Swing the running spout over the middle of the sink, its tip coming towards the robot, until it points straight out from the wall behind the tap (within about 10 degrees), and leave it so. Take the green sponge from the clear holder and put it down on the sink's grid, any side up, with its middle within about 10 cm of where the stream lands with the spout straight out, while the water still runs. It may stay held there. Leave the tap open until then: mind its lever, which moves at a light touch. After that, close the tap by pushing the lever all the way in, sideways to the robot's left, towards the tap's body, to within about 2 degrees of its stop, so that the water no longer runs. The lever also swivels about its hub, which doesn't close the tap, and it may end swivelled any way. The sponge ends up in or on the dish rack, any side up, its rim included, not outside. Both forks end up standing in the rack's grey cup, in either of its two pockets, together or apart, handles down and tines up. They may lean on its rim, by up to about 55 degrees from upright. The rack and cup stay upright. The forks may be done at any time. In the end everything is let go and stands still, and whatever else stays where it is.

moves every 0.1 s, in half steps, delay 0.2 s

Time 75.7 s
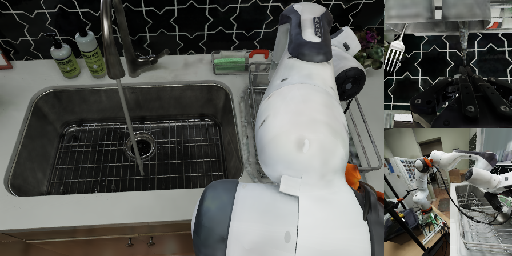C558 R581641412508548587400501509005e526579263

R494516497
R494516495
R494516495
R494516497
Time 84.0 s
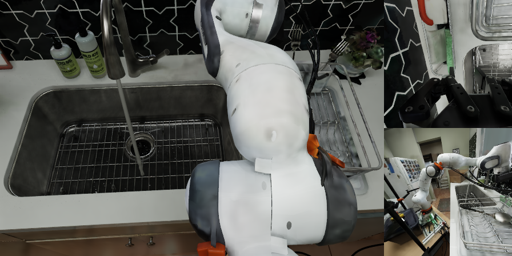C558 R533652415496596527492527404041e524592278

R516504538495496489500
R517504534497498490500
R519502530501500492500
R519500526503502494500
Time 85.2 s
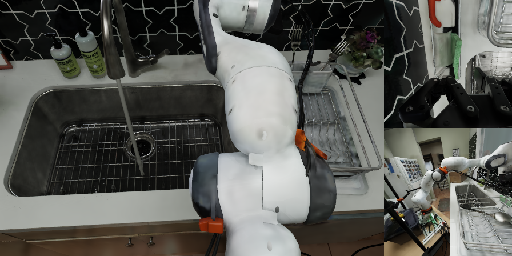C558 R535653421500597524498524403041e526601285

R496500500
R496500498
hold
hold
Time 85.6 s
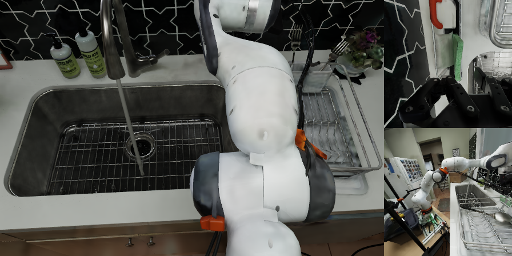C558 R535654421500597524497524403041e526602286

hold
R496524504
R493548511500502500500
R493546511
R492556517
R492554519502502498500
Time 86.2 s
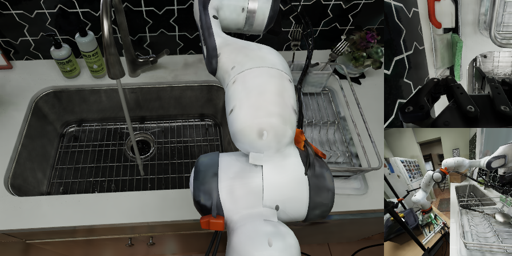C558 R534657422500597523496523403041e526603287

R492552519
R492536515
R495532514
R497526514
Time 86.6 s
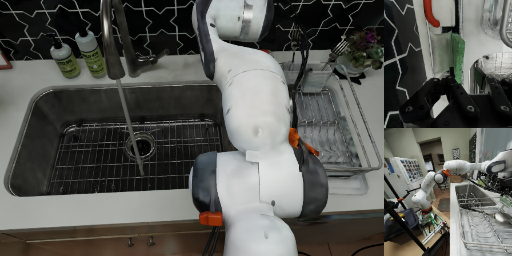C558 R533665423501597523495523403041e525606288

R499524512
R499520512
R499518512
R499518512
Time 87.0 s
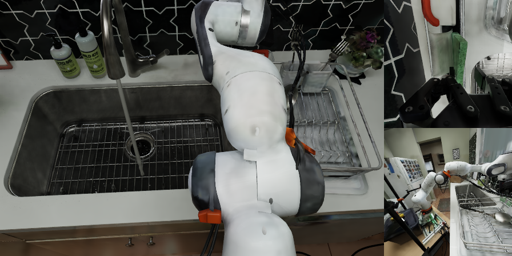C558 R533668424501597523495523403041e525607289

R499520512
R499522512
R497518512
R497512510
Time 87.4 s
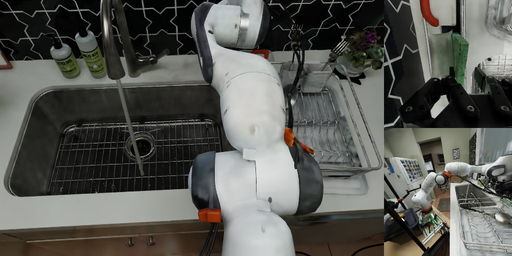C558 R533670425501597523495523403041e525608290

R497508508
R497504508
R497502508
R497502508
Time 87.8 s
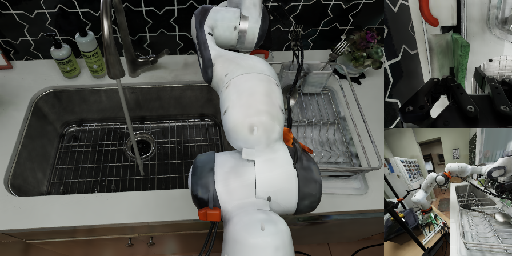C558 R533671425501597523495523403041e525609290

R497504506
R498504502
hold
hold
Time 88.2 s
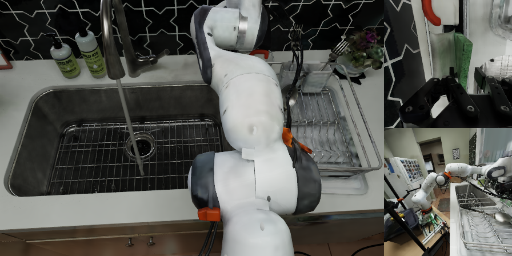C558 R533671426501597524496524403041e525609290

hold
hold
R502496498
R500496498
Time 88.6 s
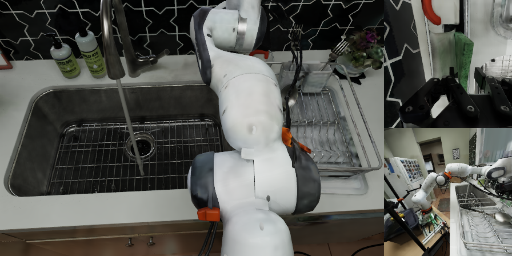C558 R533672426501597524495524403041e525609290

hold
R498498498
R498498498
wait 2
R498498498500502502460
R498498498500502502460
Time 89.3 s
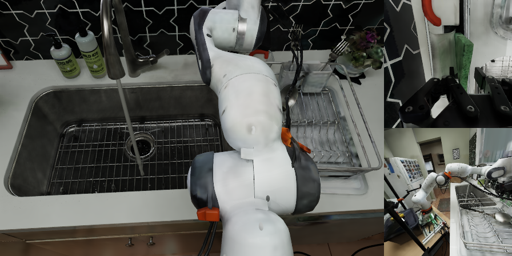C558 R533672426502597524496524403041e525609290

R498498498500500502463
R498500498500500502472
R498500498498500502481
R500500498498500500491
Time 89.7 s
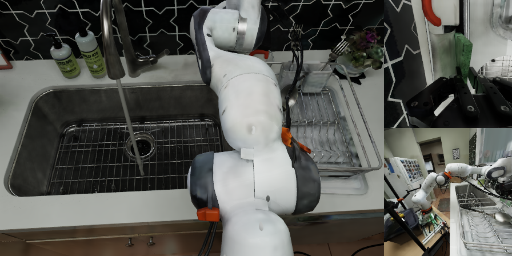C558 R533672426501597524495524403010e525609290

R500500498498500500495
R500500498498500500495
R500500498498500500495
hold
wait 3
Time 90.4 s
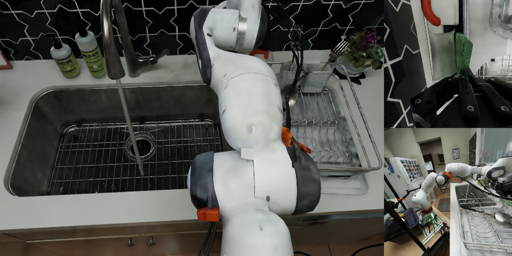C558 R533672426501597524495524403005e525609290

hold
hold
R500500504
R500502504
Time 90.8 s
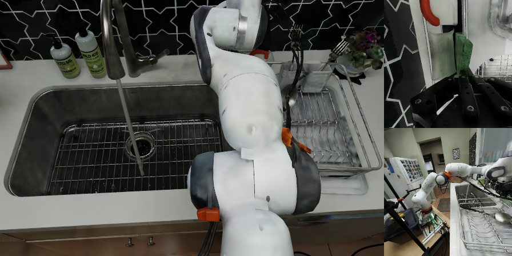C558 R533672425501597523495523403005e525609290

R500502504
R500502504
R500502504
R500502504
R500502504
R500502504
R502502504
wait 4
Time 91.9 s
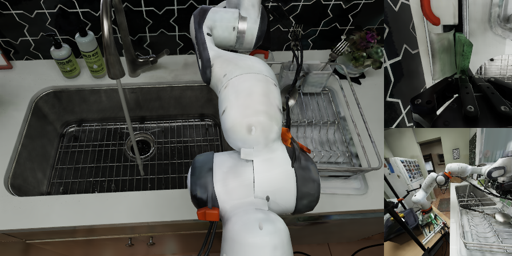C558 R533672426501597523495523403005e525609290

hold
R502476500502500500495
R500450498504500500495
R500428496506500501495
R499412492
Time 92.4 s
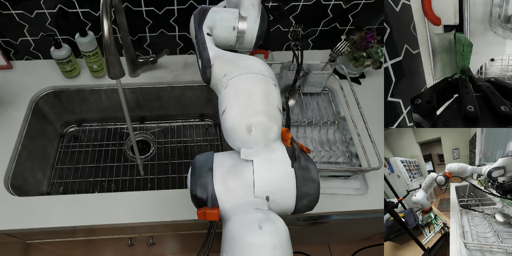C558 R533670427501597525495525403005e525609290

R500408484504500500495
R498410482e500466480
R500438480
R500464480
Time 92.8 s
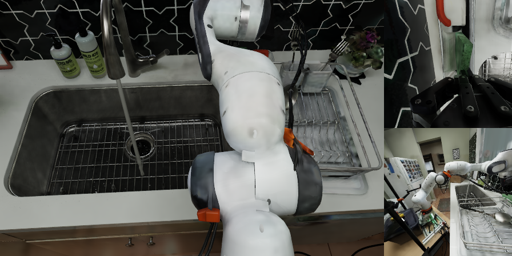C558 R533658428502596529495529404005e525608289

R500486484
R502498484
R501498486
R501498486
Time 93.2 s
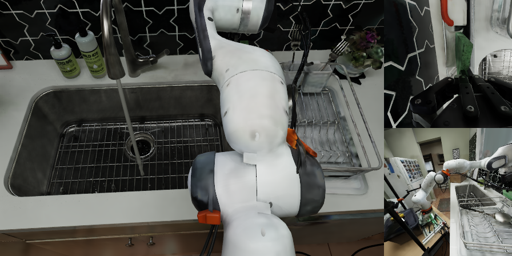C558 R533654427502596529495529405005e525606289

R501498488
R501496490
R501494490
R503496492
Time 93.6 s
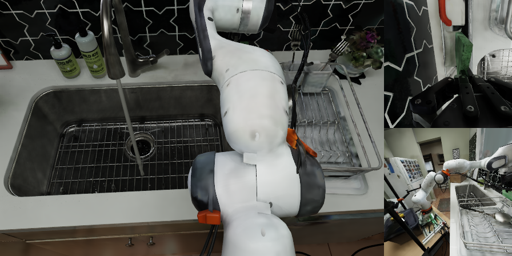C558 R533654426502596528495528404005e525606289

R503498494
R503502494
R502504496
hold
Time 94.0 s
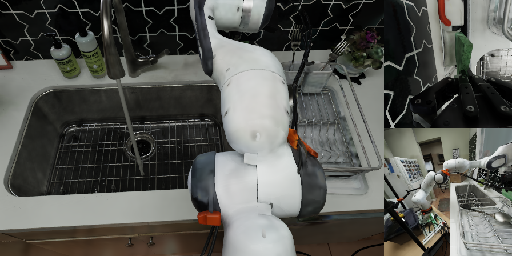C558 R533653426501596528495528404005e525605288

hold
hold
R500498504
R500498504
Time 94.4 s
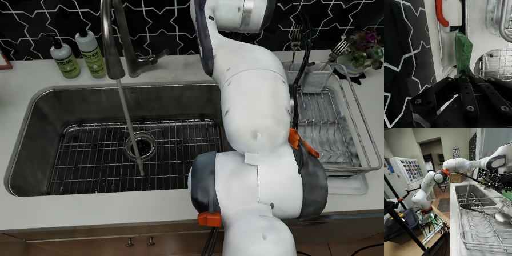C558 R533654425501596527494527404005e525604288

R500498504
R500500504
R500500504
R482506480500502502495
R464512456496504504495
R461512450495506506495
R448512433491508507495
R446514420491508507495
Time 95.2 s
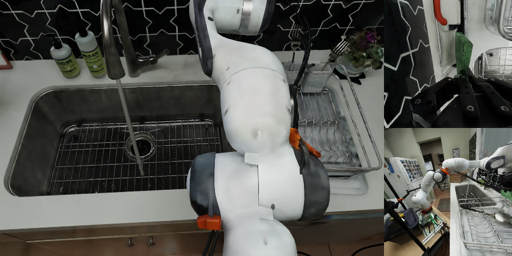C558 R531655423500596526493526404005e524601285

R443518412489510509495
R457514429493508507495
R457518427493508507495
R455522425493510507495
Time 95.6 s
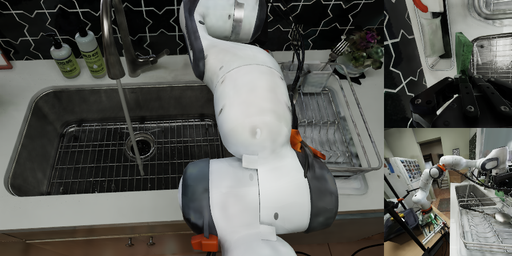C558 R523657413498598522489522403005e521592279

R448528418491510507495
R458520437493508505495
R456522437493508505495
R454526437493508505495
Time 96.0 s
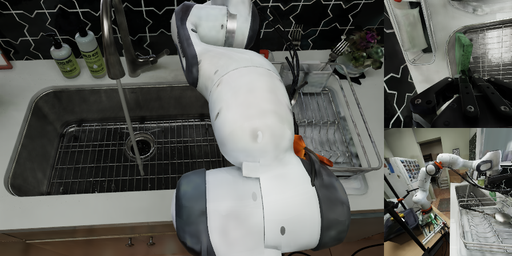C558 R516661403496598518486517402005e520586272

R451534431493508507495
R461526448495506506495
R459530446495506506495
R457532445495508508495
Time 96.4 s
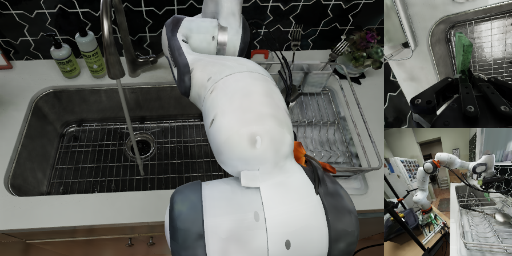C558 R510666394494599513484512402005e518582267

R450540439495508508495
R458528454497506508495
R456532453497506508495
R454536453495506508495
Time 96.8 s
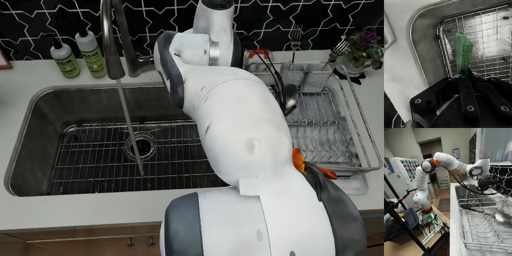C558 R504672386493599510482509402005e517579263

R449546449495506508495
R460534462497506508495
R458538462497506508495
R456540459495506508495
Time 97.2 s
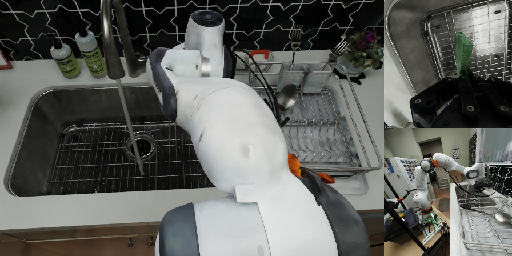C558 R498679379492599507482505402005e517578261

R450546455495506510495
R459534468497506508495
R457536466497506508495
R455540463497506508495
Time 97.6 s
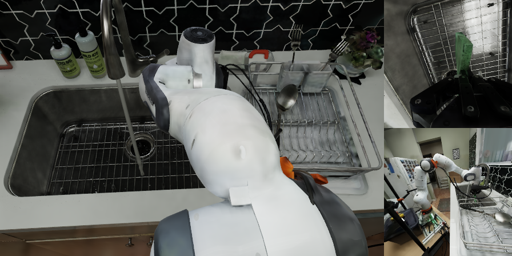C558 R492687372490599504481502402005e515577259

R448546459495506508495
R459534470497506506495
R457538470497508506495
R455542471497508506495
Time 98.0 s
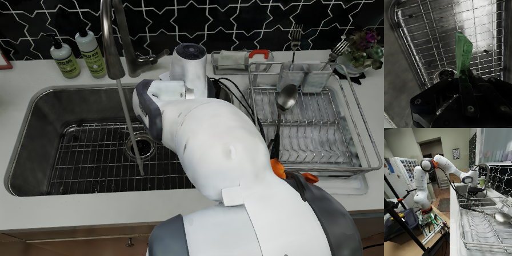C558 R487694365489599501481499402005e514577259

R449552465495508506495
R458540476495506506495
R456544477495508506495
R454552481496508504495
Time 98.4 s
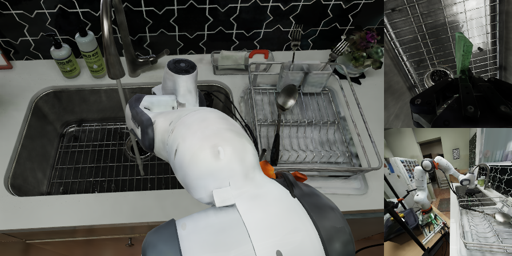C558 R481701358488599498480496402005e513577259

R446562476496508504495
R455552487498508504495
R453558487498508504495
R457556492498508504495
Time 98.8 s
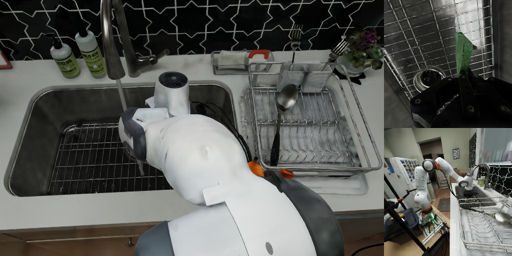C558 R475708352488599496479494402005e511578260

R457556492498508504495
R464544498498508504495
R467540505498506504495
R471536511500506504495
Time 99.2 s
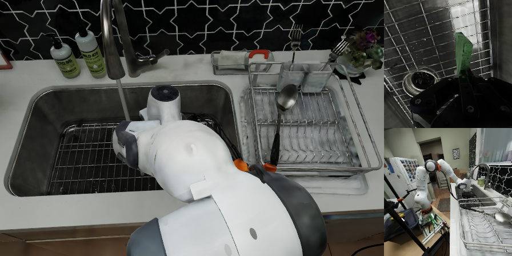C558 R471716348488599494479492403005e508580262

R474534516500506504495
R474532516500506504495
R478524518500506504495
R478522520502506504495
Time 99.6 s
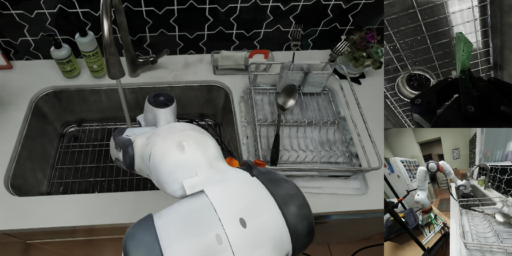C558 R468720347488599494479491403005e507582264

R478520522502508504495
R478522522502506504495
R478524520500506502495
R478524522500506502495
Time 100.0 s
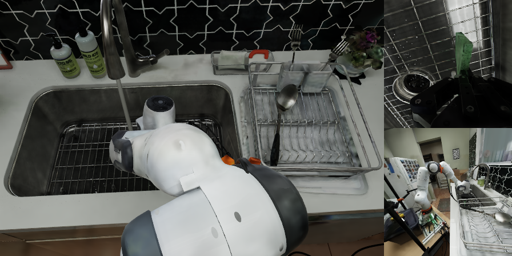C558 R467723346487599494478491403005e506583265

R480518522500506502495
R481514524500506504495
R483510524500506504495
R483510524500506504495
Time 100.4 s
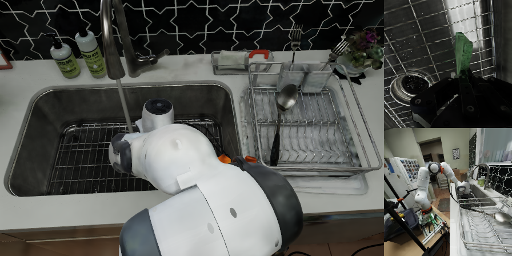C558 R467725346488599494478491403005e505584266

R483508524500506504495
R483508524500506504495
R486508523
R488508519
R493506513
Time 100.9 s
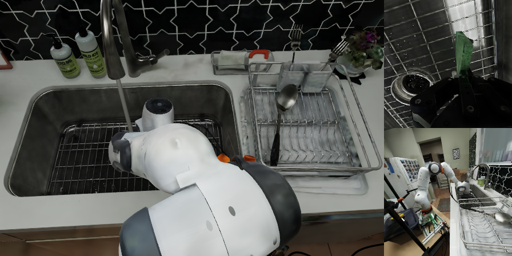C558 R466725347486599494476491403005e505585267

R495504510
R500502504
hold
R504498498
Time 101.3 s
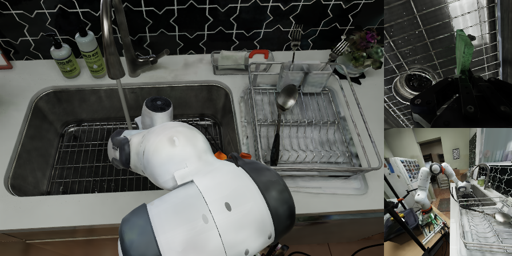C558 R464726349485599494476491403005e504586268

R506498497
R506498497
R506498497
R506498497
R506498497
R506498497
R506498497
R508462497
R508428497
R530390503505498507495
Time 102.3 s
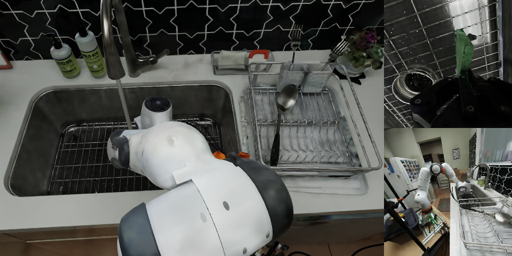C558 R464726350486599494476491403005e505585267

R550358507511496515495
R574350507514494523495
R596356502515492532495
R607364495515492530495
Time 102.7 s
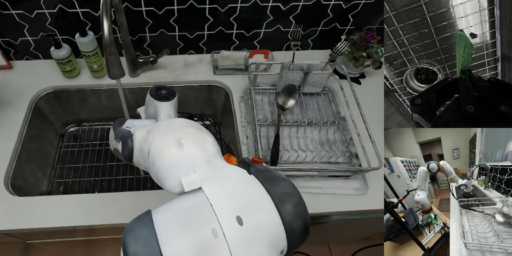C558 R469711354481598498476493403005e509581262

R605370492515492528495
R594368487514494521495
R582366484515494516495
R574362481513496509495
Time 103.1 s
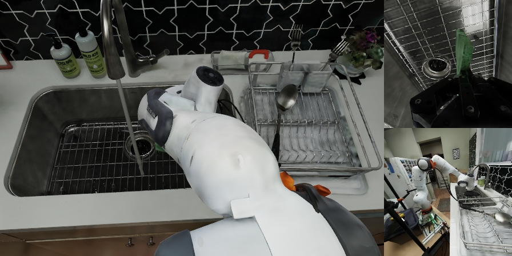C558 R488690359466594505478498402005e519572250

R570360481512498505495
R568358479510500501495
R574358481508500499495
R578360486509500495495
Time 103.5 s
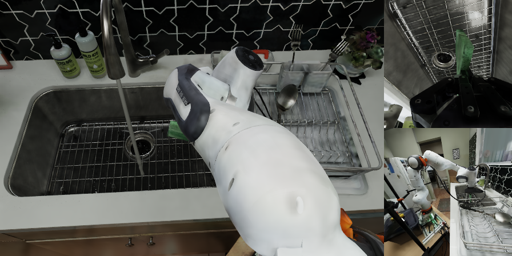C558 R499670359462592511477503403005e523568240

R581360490509500493495
R585364492507502493495
R589368493507504491495
R600378490505504488495
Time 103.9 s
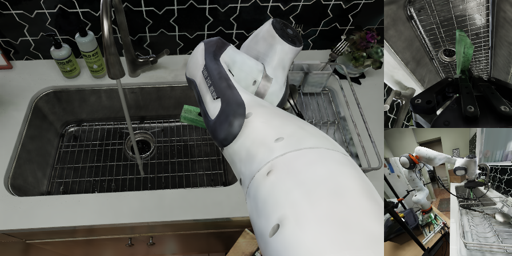C558 R511649359462591517476508403005e526566231

R610388489505506486495
R608412485504506484495
R602434484502506484495
R596452484500506484495
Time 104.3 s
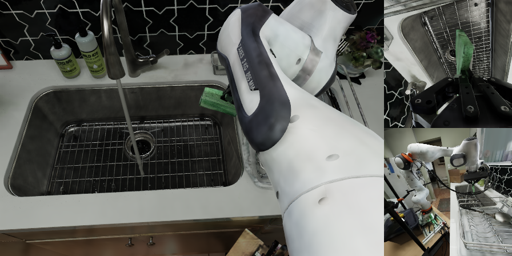C558 R525633358465591521474512404005e528566226

R568470487499504486495
R570480485500502484495
R576486482500502482495
R591486477500502480495
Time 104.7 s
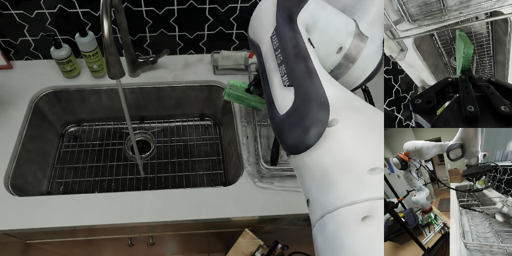C558 R537628357470593523471514405005e529565224

R575488477500502484495
R577492476500502484495
R581498474500502482495
R591502471498502478495
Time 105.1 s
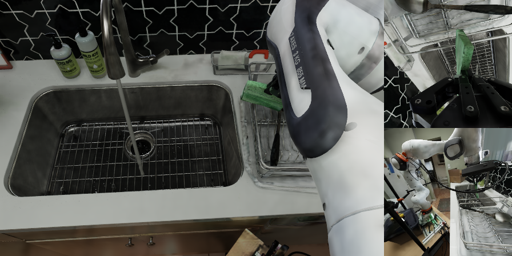C558 R549627355476594524469516406005e530565224

R573502475500502482495
R575504477500502482495
R579506478500502480495
R591510475500504478495
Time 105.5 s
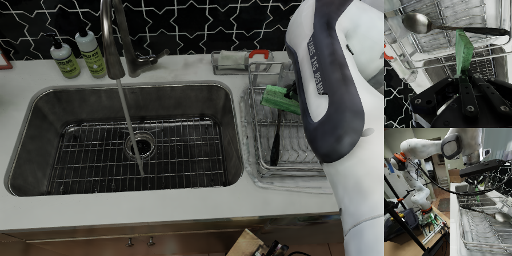C558 R560627352483596524468517407005e530565223

R572508481502502480495
R576512482502502480495
R580514482502502478495
R593516479502504478495
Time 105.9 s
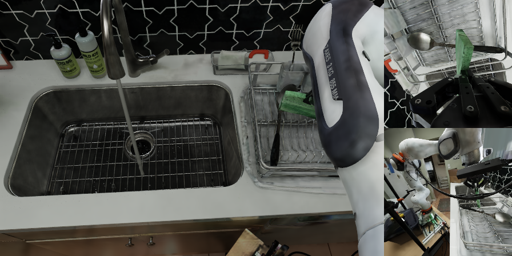C558 R572628348490597523466518408005e531565223

R574514483502502480495
R576520484502502480495
R578526486502502480495
R588532485502502478495
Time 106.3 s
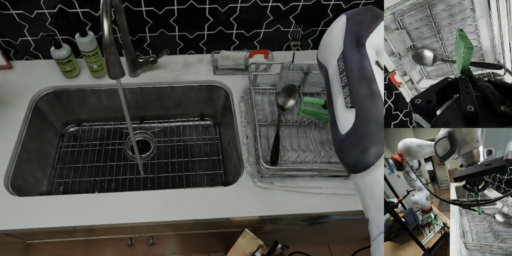C558 R583630345497597523465521409005e532565223

R569528489502502482495
R555546491502500484495
R541566496501498486495
R537584496501498486495
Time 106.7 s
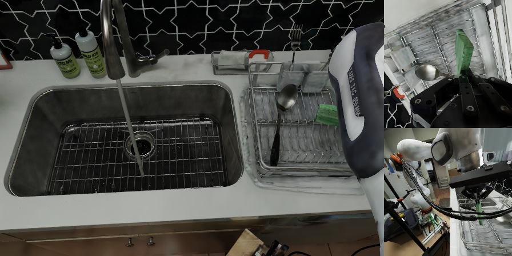C558 R594635343503597524464523410005e532566223

R528570497501498486495
R520574498501498488495
R510570499501496490495
R506570499501496492495
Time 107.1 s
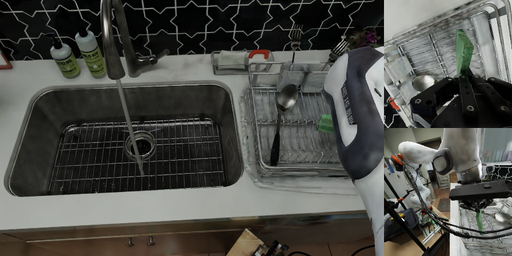C558 R597646342506597523464524410005e533566225

R506558501501496492495
R506550501503496492495
R504540502503496492495
R504534502503496494495
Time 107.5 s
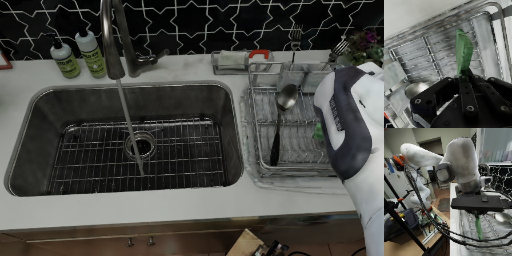C558 R598655342507597522464523410005e533566227

R502526502503496494495
R502522502505496494495
R502520504505496494495
R502520504504496496495
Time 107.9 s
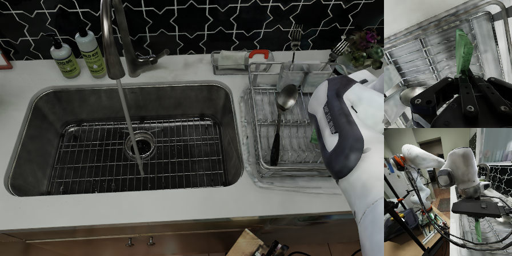C558 R598660342507597522464523410005e534566228

R502522504504498496495
R502522504504498496495
R499518506
R498514504
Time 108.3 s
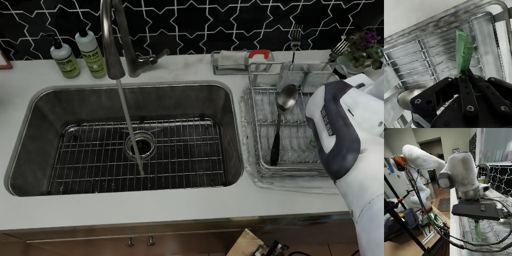C558 R598662342508597523465524410005e534566229

R498510504
R498508504
R498506504
R498506504
